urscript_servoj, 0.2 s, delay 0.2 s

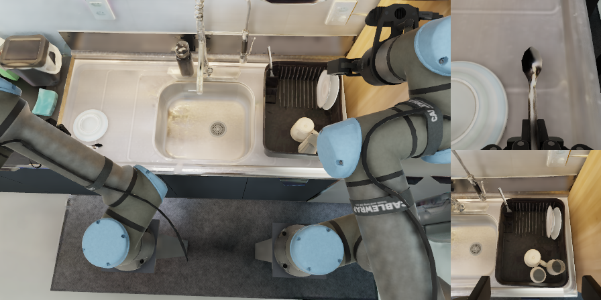R joints -73 -55 -112 -77 84 16, 380 -315 598, 46 1 -89, 0 -100 -1, 88. L joints -25 -134 -109 -55 76 -204, 372 572 43, 2 -53 -85, -100 -3 0, 9. Camera -13 -42 1204, 31 2 -95, 3 -100 -1
servoj([-1.2655, -0.9668, -1.9512, -1.3523, 1.4647, 0.2758]) # right
rq_move(0) # right
servoj([-0.4420, -2.3356, -1.8953, -0.9600, 1.3189, -3.5655]) # left
rq_move(229) # left

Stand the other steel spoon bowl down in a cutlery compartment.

servoj([-0.4418, -2.2946, -1.8995, -0.9963, 1.3185, -3.5660]) # left
rq_move(255) # left
